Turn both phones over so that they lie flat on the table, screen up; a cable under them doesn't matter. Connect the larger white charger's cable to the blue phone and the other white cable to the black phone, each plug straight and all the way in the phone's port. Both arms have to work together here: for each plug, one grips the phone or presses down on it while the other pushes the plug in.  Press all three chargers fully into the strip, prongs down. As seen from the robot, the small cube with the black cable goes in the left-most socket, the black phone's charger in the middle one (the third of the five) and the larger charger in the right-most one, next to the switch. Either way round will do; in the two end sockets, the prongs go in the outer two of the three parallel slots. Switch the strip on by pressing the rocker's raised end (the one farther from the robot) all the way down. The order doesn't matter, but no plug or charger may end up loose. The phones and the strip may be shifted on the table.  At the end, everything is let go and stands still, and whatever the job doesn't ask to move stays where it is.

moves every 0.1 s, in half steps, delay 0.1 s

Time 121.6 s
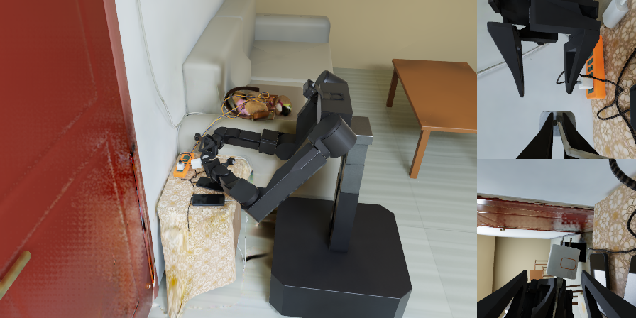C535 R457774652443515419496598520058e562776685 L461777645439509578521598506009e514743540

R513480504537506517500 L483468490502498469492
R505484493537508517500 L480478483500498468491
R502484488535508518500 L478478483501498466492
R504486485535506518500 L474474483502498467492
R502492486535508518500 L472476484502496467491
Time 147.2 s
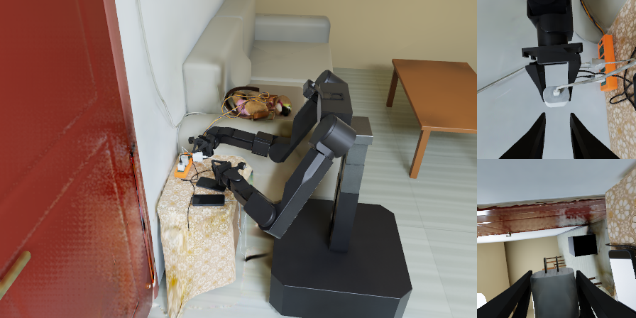C535 R451770642448514416513599508047e553774672 L473770633438494578501600508026e529754526

R504506501e509502535 L487512508
R509514505508498499490 L485508512
R508514513 L485502512
R507508507 L483498512
R507506505e508500533 L481498511
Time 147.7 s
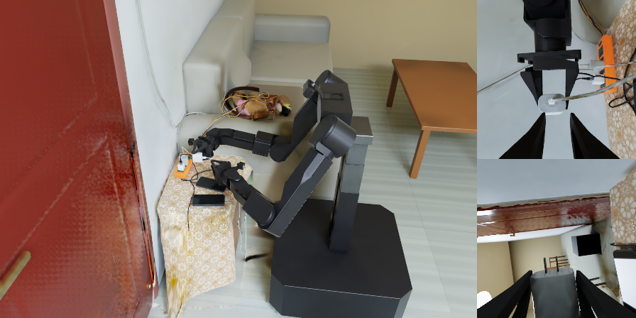C535 R451770641448511415513599505047e553774675 L472772636438494578501600508026e528755529

R505506507e506498533 L483496506
R505506509 L484492502
L484490498
R500492498 L484490498
R500494500 L490492499
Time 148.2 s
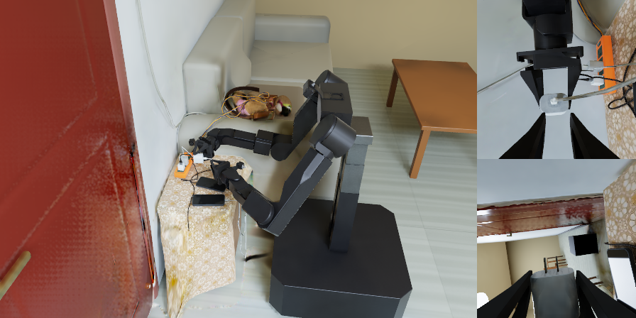C535 R452772642448514415514599507047e554774678 L471773637438495578501600507026e528755531

L496498501
hold
hold
hold
hold
